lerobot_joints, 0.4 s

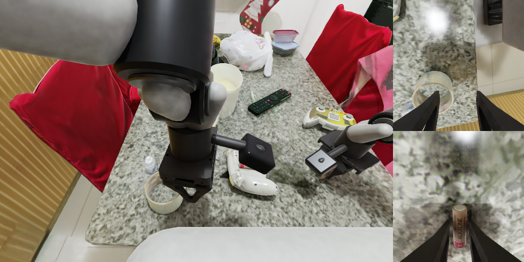R joints -59 96 -74 -133 -16 5 -62, 335 -277 18, -1 0 -100, 90 43 -1, 21. L joints -128 55 -102 -141 55 47 -53, 224 63 142, -14 -3 -99, -98 17 13, 39. Torso joints 439. Base. Camera 64 60 440, 70 0 -72, 0 -100 0
{"right_j1.pos": -58.9, "right_j2.pos": 95.6, "right_j3.pos": -74.3, "right_j4.pos": -133.5, "right_j5.pos": -15.9, "right_j6.pos": 4.8, "right_j7.pos": -62.1, "right_grip.pos": 23, "left_j1.pos": -127.8, "left_j2.pos": 55.4, "left_j3.pos": -102.3, "left_j4.pos": -140.6, "left_j5.pos": 55.1, "left_j6.pos": 46.7, "left_j7.pos": -52.7, "left_grip.pos": 44, "t1.pos": 439.1, "forward.pos": 0.0, "left.pos": 0.0, "turn_left.pos": 0.0}

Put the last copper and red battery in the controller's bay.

{"right_j1.pos": -58.9, "right_j2.pos": 95.6, "right_j3.pos": -74.3, "right_j4.pos": -133.5, "right_j5.pos": -15.9, "right_j6.pos": 4.8, "right_j7.pos": -62.1, "right_grip.pos": 2, "left_j1.pos": -127.8, "left_j2.pos": 55.4, "left_j3.pos": -102.3, "left_j4.pos": -140.6, "left_j5.pos": 55.1, "left_j6.pos": 46.7, "left_j7.pos": -52.7, "left_grip.pos": 45, "t1.pos": 439.1, "forward.pos": 0.0, "left.pos": 0.0, "turn_left.pos": 0.0}
